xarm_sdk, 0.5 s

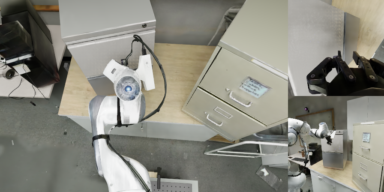R 615 56 507, 58 15 -80, -78 -19 -59, 40. Camera 196 -58 1299, 36 3 -93, 6 -100 -1
arm.set_servo_cartesian([614.8, 56.3, 506.9, -143.6, 0.1, -76.0])
arm.set_gripper_position(386)

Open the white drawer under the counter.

arm.set_servo_cartesian([565.4, 75.3, 448.9, -146.7, 1.3, -84.7])
